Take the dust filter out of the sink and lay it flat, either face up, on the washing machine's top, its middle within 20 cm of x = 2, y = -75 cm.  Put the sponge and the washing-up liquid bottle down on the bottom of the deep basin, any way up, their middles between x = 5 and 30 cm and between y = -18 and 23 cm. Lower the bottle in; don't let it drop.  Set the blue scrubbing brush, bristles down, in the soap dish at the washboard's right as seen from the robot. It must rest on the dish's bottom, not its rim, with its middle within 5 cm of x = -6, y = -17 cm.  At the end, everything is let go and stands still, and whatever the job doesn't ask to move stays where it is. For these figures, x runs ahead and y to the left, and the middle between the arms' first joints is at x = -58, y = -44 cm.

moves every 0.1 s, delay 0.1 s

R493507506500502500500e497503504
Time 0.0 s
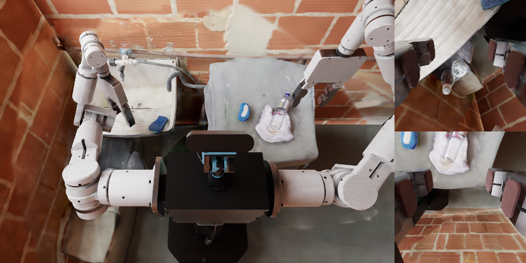C563 R612713392499600502600501500101e665658361 L403764404501599488572491432102e376720379

R475526521501507500500e489510514 L502499501
R454551537502511501500e480521524 L502499501
R438573546503513501500e473531531 L501499501
R428587546504512502500e467539534
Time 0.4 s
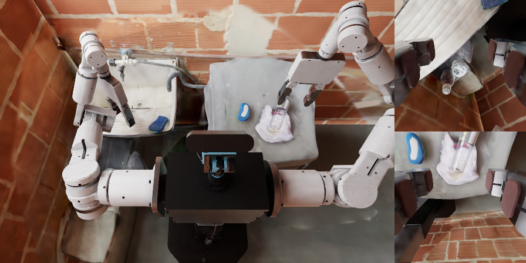C563 R595731406498600506599503484101e658665368 L403764404501599488572491432102e376721379

R422590539505509503500e465543531
R425582527505505504500e467541525
R436565514504502505500e473535518
R459540505502501504500e484523510
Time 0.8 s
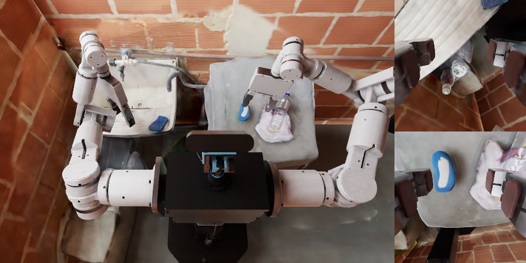C563 R568761419494599513596510475101e648678378 L403764404501599488572491432102e376721379

R484516501e492510504
R497504501
hold
hold
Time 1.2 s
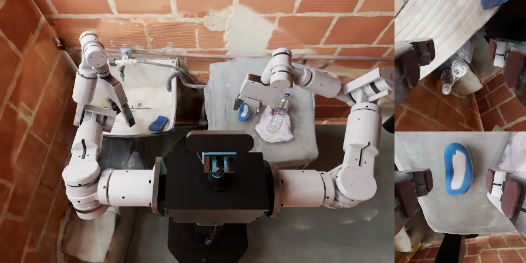C563 R561768419491599514596512474101e644684380 L403764404501599488572491432102e376721379

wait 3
R498513502e497505502
R494537505499500499500e494515503
R494543504e493517504
R497523500e496509502
R500506499
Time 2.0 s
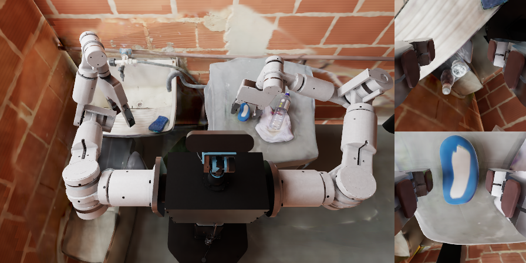C563 R559780421492599513596511473101e643688381 L403764404501599488572491432102e376721379

hold
hold
hold
R500500500500500499460
R500500500500500499460
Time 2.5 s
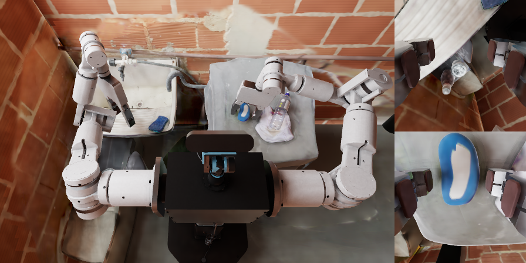C563 R559781421493599513596511473062e643689381 L403764404501599488572491432102e376721379

hold
hold
hold
hold
